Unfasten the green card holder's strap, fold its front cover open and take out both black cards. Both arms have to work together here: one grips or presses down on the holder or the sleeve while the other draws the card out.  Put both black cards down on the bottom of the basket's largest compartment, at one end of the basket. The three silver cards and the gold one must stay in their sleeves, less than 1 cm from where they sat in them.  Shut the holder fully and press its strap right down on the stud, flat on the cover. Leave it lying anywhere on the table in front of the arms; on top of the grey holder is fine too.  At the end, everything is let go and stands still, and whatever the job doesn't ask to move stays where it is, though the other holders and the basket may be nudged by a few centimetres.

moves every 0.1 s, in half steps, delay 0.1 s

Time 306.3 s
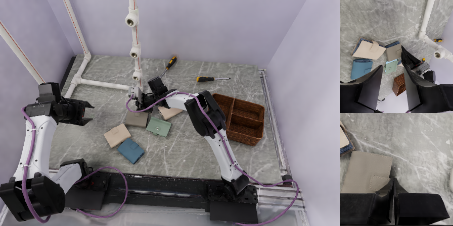C558 R461725390416554502495490599000 L424685360509583555513445582043

R507500491
R504500496
R506500499
R504500500
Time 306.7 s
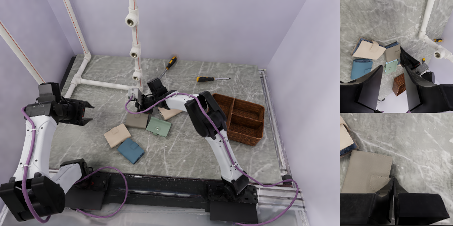C558 R462726388417556502496490599000 L424685360509583555513445582043

hold
hold
hold
R504478504
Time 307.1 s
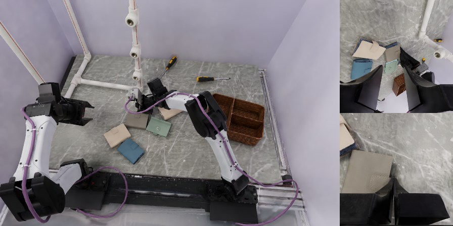C558 R462726388417556502496491599000 L424685360509583555513445582043

R505458509
R505436513
R500416522
R499396532509502507514
